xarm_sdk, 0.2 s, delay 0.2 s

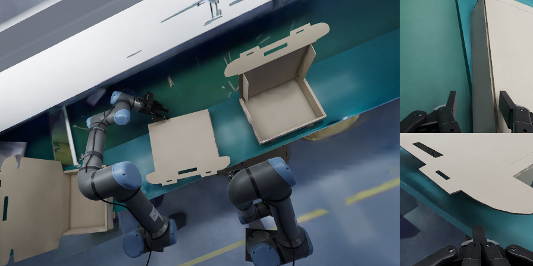R 368 -125 41, 39 79 -47, 90 -44 0, 0. L 695 236 80, -8 -71 -70, -91 -23 35, 51. Camera 306 -204 1323, 21 18 -96, 5 -98 -18
right.set_servo_cartesian([367.7, -125.1, 40.7, 180.0, -61.8, 64.1])
right.set_gripper_position(0)
left.set_servo_cartesian([694.6, 235.7, 80.3, 153.6, -38.8, -58.3])
left.set_gripper_position(490)

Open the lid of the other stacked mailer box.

right.set_servo_cartesian([367.5, -124.9, 40.7, 180.0, -61.8, 64.1])
left.set_servo_cartesian([695.0, 235.6, 74.2, 153.4, -38.8, -58.2])
left.set_gripper_position(485)
